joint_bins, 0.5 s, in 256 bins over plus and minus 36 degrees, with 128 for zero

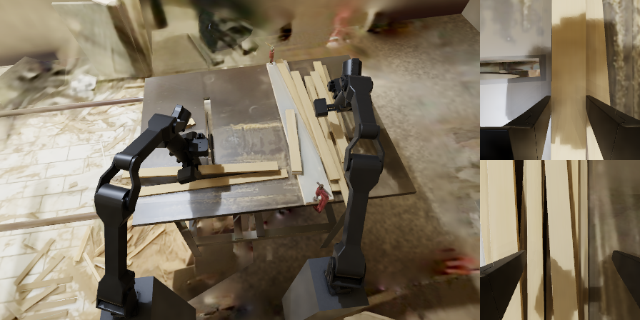R joints -13 137 129 -56 1 -13, 554 -432 92, 42 -12 -90, -3 -99 12, 86. L joints -21 127 105 -63 20 70, 397 84 46, -6 -35 -94, -100 4 5, 30. Camera -139 -27 900, 54 -3 -84, -10 -99 -2

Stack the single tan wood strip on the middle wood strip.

128 128 128 128 128 128 255 121 108 93 151 127 111 56
